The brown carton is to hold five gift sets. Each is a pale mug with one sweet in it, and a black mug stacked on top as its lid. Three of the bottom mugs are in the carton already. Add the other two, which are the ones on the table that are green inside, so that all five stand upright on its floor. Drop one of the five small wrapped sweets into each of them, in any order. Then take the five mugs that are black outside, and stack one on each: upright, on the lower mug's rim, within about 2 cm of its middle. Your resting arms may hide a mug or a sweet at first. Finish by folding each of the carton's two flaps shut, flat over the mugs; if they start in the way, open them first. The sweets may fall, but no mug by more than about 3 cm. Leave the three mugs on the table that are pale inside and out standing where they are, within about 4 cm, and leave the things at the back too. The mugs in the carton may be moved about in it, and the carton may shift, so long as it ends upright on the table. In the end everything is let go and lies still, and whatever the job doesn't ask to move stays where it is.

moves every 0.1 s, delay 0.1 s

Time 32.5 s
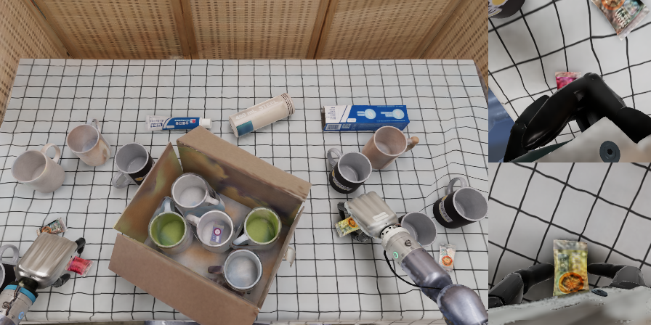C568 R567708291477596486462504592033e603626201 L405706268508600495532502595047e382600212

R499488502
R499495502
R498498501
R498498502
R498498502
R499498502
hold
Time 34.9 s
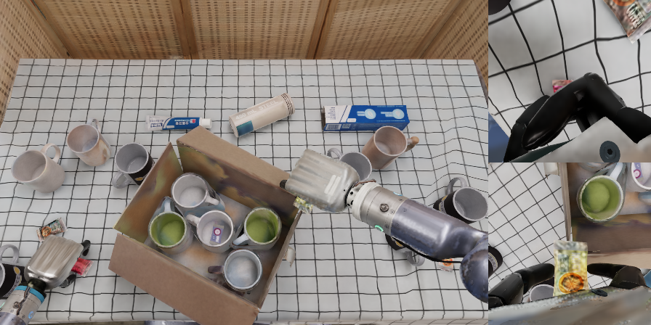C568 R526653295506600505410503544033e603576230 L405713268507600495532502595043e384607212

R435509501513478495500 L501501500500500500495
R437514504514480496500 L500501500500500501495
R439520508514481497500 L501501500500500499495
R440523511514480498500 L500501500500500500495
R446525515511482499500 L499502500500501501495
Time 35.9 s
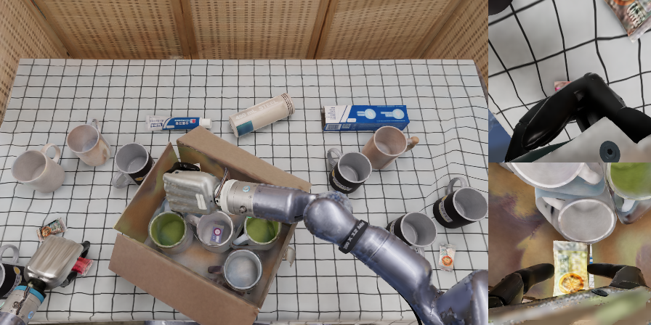C568 R474672307495586550402504483033e570621244 L405712268507600494532503595034e383605212

R490521504 L499483501
R496516501 L499482501
R499508500 L499489502
R500504500 L499497502
hold
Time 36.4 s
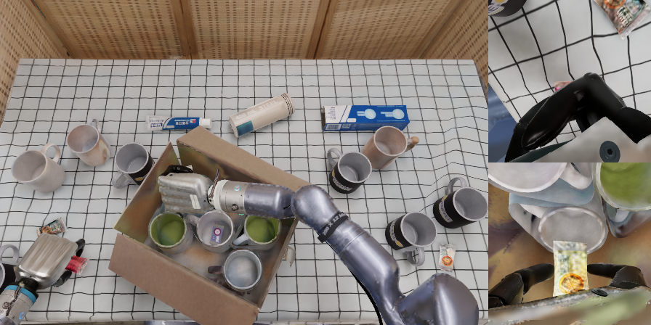C568 R472679308493587550402503481033e562626243 L405706268507600495532503595034e382600212

hold
hold
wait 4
R500500500500499500523
R500500500500499500523
R501500500500500500511
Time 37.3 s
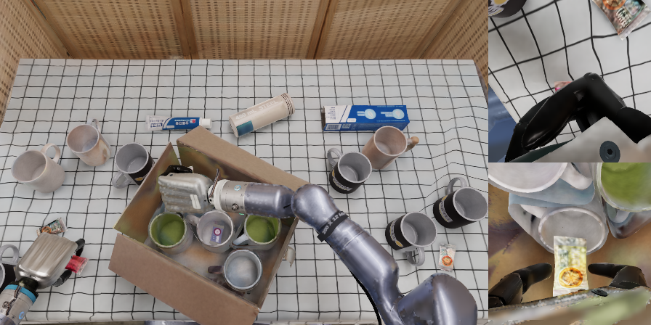C568 R472679308493587549402503480044e562626243 L405706268507600495532503595034e382600212

hold
hold
hold
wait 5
R502493500500502500507
R504487499499503500507
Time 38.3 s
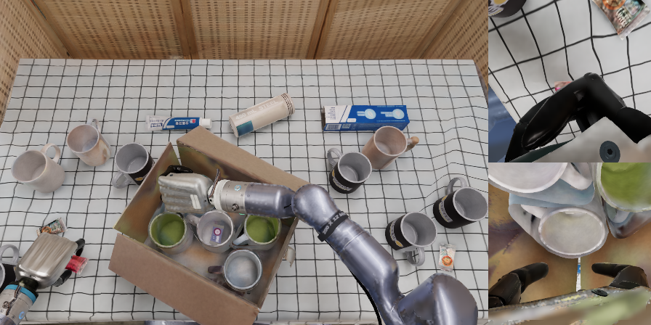C568 R472678308493587549402503482047e564624243 L405706268507600495532503595034e382598212

R509479498499507500505 L501491500
R516476496499511499500 L501482500
R517478496501511499500 L506462500500502498500
R515483496501510499500 L512447498499504496500
R511489497501507499500 L522441498499507495500
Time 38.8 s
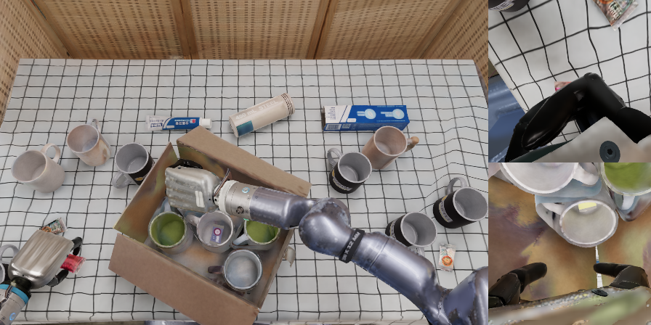C568 R479670305502590543400502501049e574612247 L409692268511599494534502594034e382587213

R508489499503504499500 L529442496498509493500
R509490498501507499500e479422524 L536445495496510492500
R512489498500510499500e473428518 L540449496495512492500
R521487498498518499500e471440509 L547455497495514491500
R525486496497522500500 L550460498495515491500
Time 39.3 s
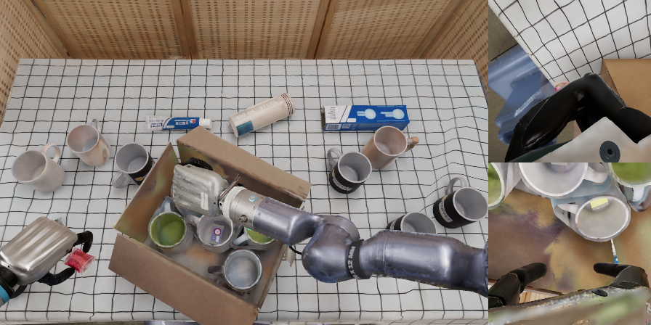C568 R486664305511590542402503518049e569584254 L429665266527595483551502586034e387562215

R528486490495527501500 L556467498493516490500
R533485490495531501500 L559472499492517490500
R535486489495533502500 L561481500491517491500
R536487490495534503500 L563487502490517491500
R537490490495535503500 L566496501488518490500
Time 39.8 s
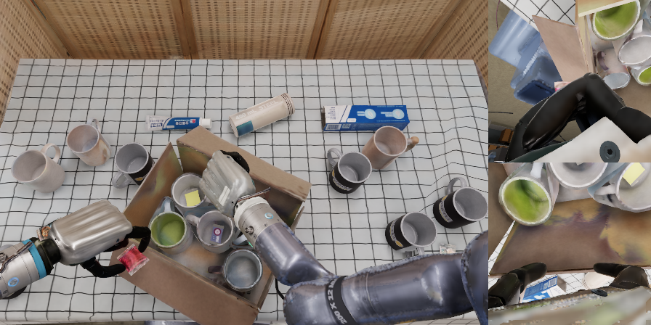C568 R502658301526594524423505563049e557569254 L457652266537584460570503571034e396555224

R538491491495535503500e478489497 L566503501488518490500
R542496489495535504500 L564515498486518490500
R545497490496534505500 L563523496485518490500
R554501490497535505500 L554537492486516492500
R560504489497535506500 L547545490487514493500
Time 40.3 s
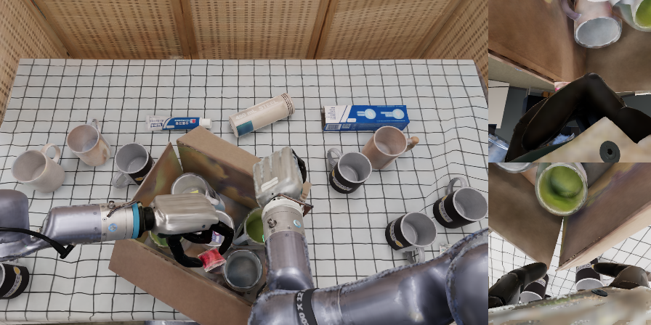C568 R527656295524597496482508598049e553566253 L493660266535559427589503545034e413574249

R565508486498533506500 L530547491491509496500
R565510485499531507500 L518543492495506497500
R565513481499529506500 L507530496497503498500
R565515480500528505500 L502520497
R565518479501526504500 L500508499
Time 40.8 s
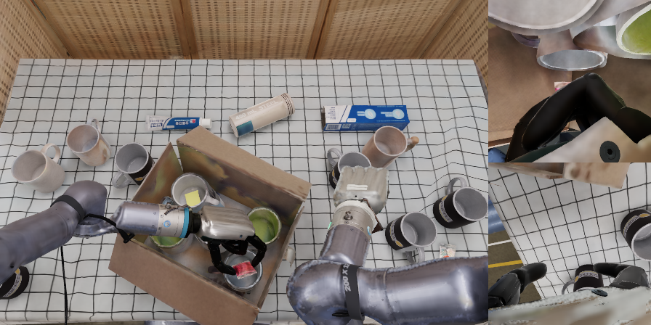C568 R560662288506599486536511593049e566569252 L502679264530551419593502536034e427597256

R565519478502525503500 L499503498
R564521478502524502500
R563522479503525502500e537519488
R562525482504527502500e534523488
R561528483505529502500
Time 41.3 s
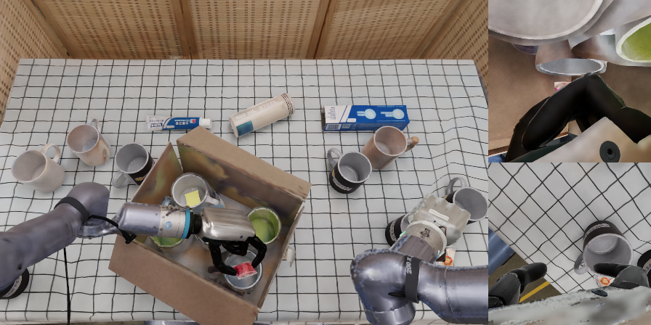C568 R593673279495600493573509567049e582577248 L502679264530550419593502536034e427599256

R558533486505531501500
R558536487505533500500
R550543491506532499500
R544548494505530498500
R527548496503520500500
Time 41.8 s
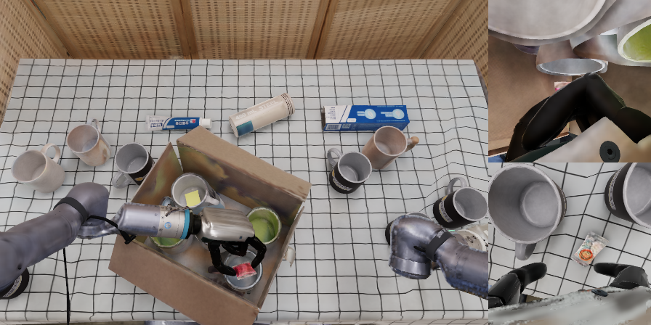C568 R619690274495600505597504524049e589592245 L502679263530550419593502536034e427599256

R515543498503513500500
R505531498501507500500
R501521498
R500510499
R499504499
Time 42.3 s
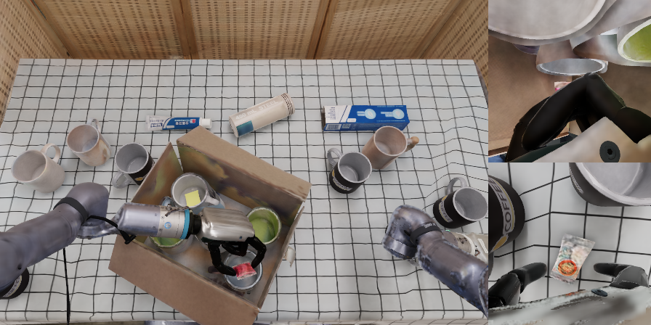C568 R625706274497600508600503507049e584608245 L502679263530550419593502536034e427599256

hold
hold
L500500500500500500521
L500500500500500500521
L500500500500500500511
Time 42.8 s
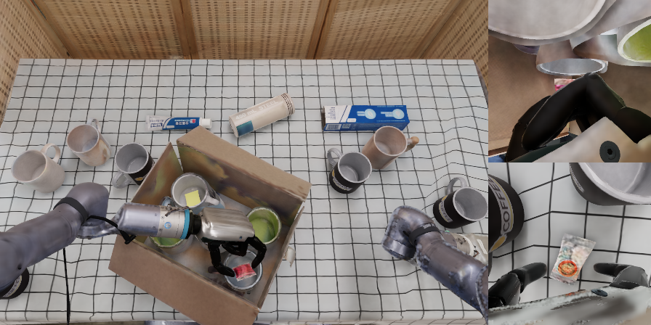C568 R625706274497600508600503507049e583609245 L502679263530550419593502536043e427599256

L500500500500500500505
hold
hold
hold
hold
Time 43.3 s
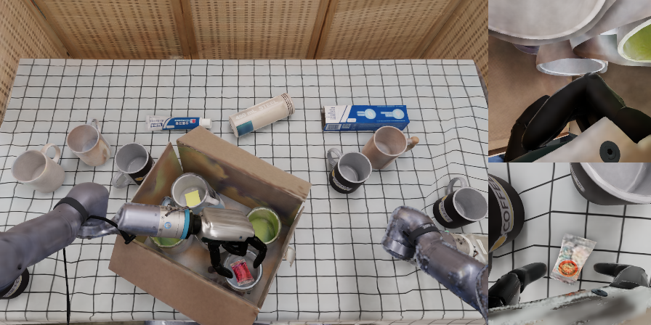C568 R625706274497600508600503507049e583610245 L502679263530550419593502536045e426596256

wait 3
R500506500 L499490501500499501505
R500513500 L498481502500499501505
R499514499 L489465514505493502500
R500512499 L479453522509488504500
R501508500 L462455530511480507500
R500506500 L451464531513476509500
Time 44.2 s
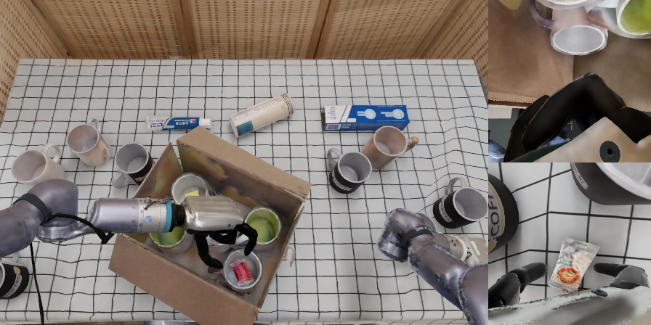C568 R624712274496600508600503507049e580614244 L493662271539561431586502550046e415579250

R500504500500500500495 L440477526512473510500
R500503499500500500495 L438483520511473510500
R501502499500500500495 L438491512508474510500
R501502499500500500495 L443494508507475509500
R500502499500500500495 L441500506506475509500
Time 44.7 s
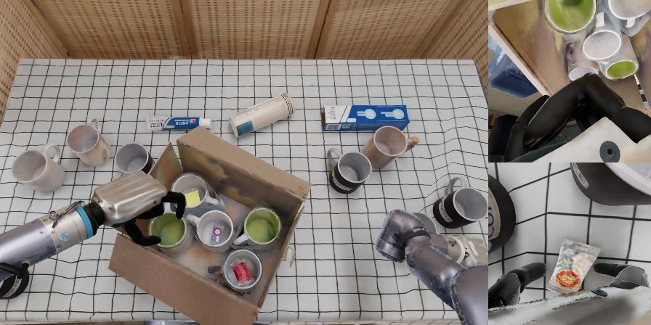C568 R625713274497600509600502507047e579616244 L462655280546582468556501583046e396561231

R499501500500500500495 L437503506505473509500
R499501500500500500495 L435510507505473511500
R499501500500500501495 L435514507504473513500
R500501500500500501495 L437521507502473513500
R500501500500500500495 L440526508501474513500
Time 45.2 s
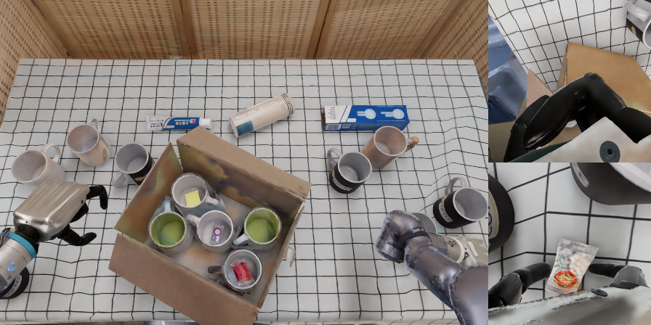C568 R625713274497600508600503507038e579616244 L428661284533594496513500599046e393562226

R499502500500500500495 L444533508499475514500
R499502500500500500495 L446537508499476514500
R499502500500500500495 L450541507498477514500
R499502500500500501509 L451544507496477514500
R499499500 L457548507495479512500
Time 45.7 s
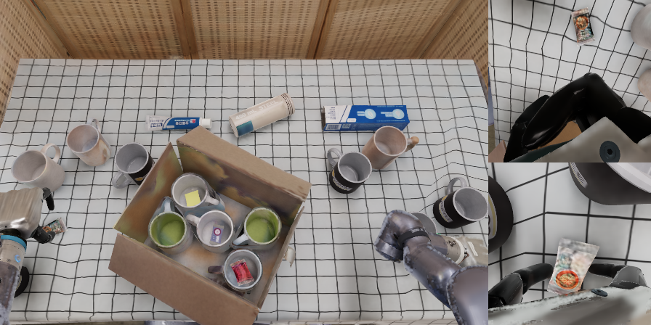C568 R625713274497600508600502507036e579616244 L401679287509600501473501596046e396578237

R499496500 L462551507495481511500
R499490500 L474549504496486508500
R501485500 L484545503497490505500
R501483500 L493532501498495502500
R500482500 L499521499
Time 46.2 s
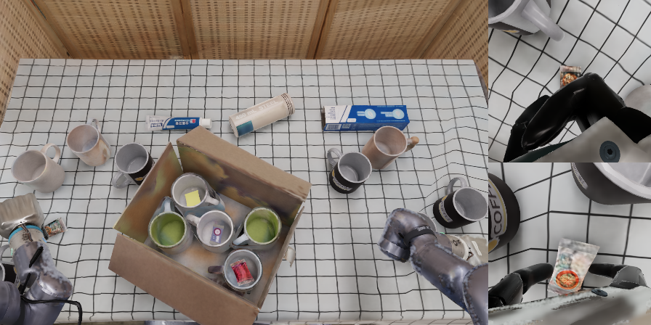C568 R625708273496600508600503507036e582612244 L384704289493600494448502585046e404601245

R500489500 L501509500
R501496501 L502503500
hold
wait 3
R499490500
R499482500
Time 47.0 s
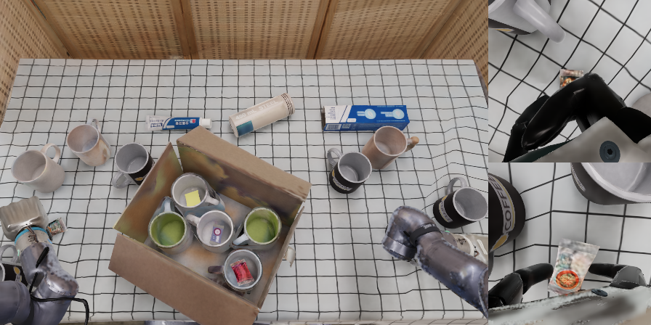C568 R624705273496600508600503507036e585605245 L384706289494600494448502585046e406604245

R491463502502496500500
R481450502503492501500
R468446504504487502500
R458450505506484504500
R449457506506481505500
